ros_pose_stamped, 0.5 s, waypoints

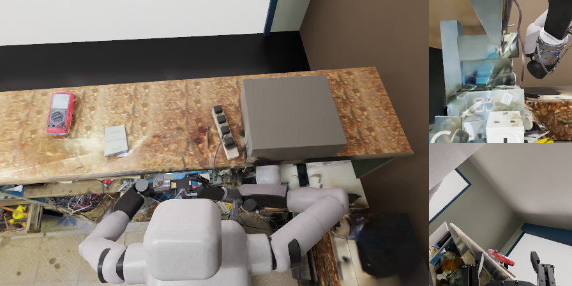R 228 33 357, 11 85 51, 64 -45 62, 70. L 322 4 105, 3 -100 4, -100 -3 -1, 50. Camera -4 -44 1218, 42 -2 -91, -7 -100 0
right_pose: {position: {x: 0.2282, y: 0.0332, z: 0.3565}, orientation: {x: -0.214, y: -0.446, z: -0.825, w: 0.272}}
right_gripper: {position: 0.0698}
left_pose: {position: {x: 0.3215, y: 0.0036, z: 0.1052}, orientation: {x: 0.492, y: -0.485, z: 0.521, w: 0.501}}
left_gripper: {position: 0.0497}

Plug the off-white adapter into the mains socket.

right_pose: {position: {x: 0.2282, y: 0.0332, z: 0.3566}, orientation: {x: -0.213, y: -0.447, z: -0.825, w: 0.272}}
right_gripper: {position: 0.0702}
left_pose: {position: {x: 0.3218, y: -0.0021, z: 0.1062}, orientation: {x: 0.493, y: -0.485, z: 0.522, w: 0.500}}
left_gripper: {position: 0.0075}
